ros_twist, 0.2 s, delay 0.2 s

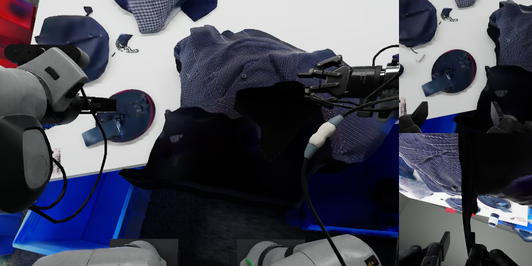R 463 -263 347, 38 79 -49, -92 25 -32, 32. L 351 260 406, 49 0 -87, -2 -100 -1, 90. Camera 67 7 877, 42 1 -91, 0 -100 -1

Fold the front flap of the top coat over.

right_twist: {linear: {x: 0.174, y: -0.020, z: -0.081}, angular: {x: 0.14, y: 0.65, z: -0.35}}
right_gripper: {position: 0.032}
left_twist: {linear: {x: 0.000, y: 0.000, z: 0.000}, angular: {x: 0.00, y: 0.00, z: 0.00}}
left_gripper: {position: 0.090}
